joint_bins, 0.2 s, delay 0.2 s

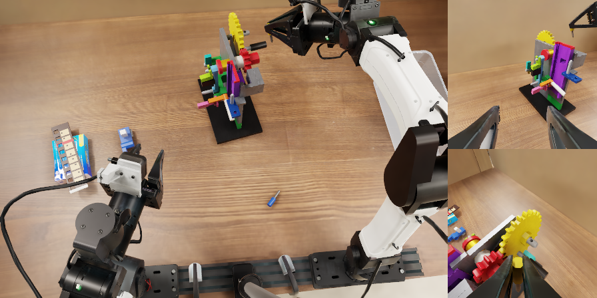R joints 4 105 91 -26 -47 -23, 473 -89 269, 46 77 -44, 81 -57 -15, 10. L joints -19 9 18 -18 0 0, 217 172 246, 93 -33 -14, -33 -94 0, 44. Camera -41 47 891, 37 -2 -93, -8 -100 -1

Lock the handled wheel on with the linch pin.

129 137 127 153 119 133 0 128 128 128 128 128 128 119
